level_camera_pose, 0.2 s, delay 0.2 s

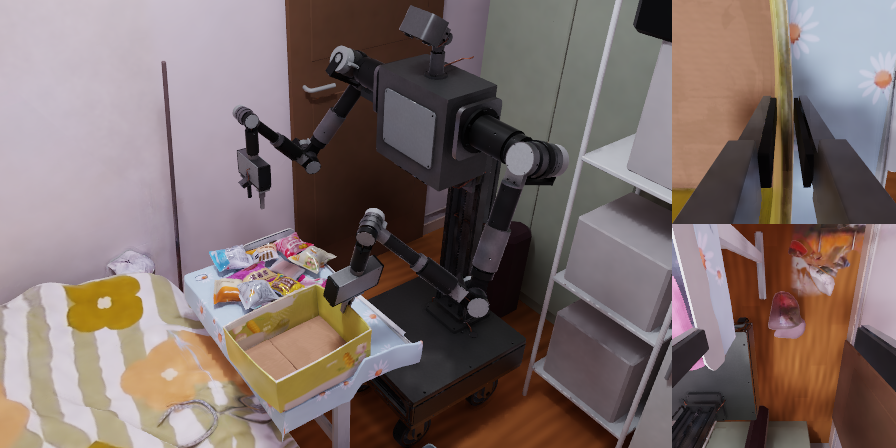R -273 1185 1879, -1 100 -2, -56 1 83, 82. L 26 1199 1346, -16 97 21, 80 1 60, 9. Camera 1316, 0 56 83, 100 0 0
R432796720499600498444501583082 L507800587484597521580501560009

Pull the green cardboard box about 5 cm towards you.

L507800587484596521580501560000
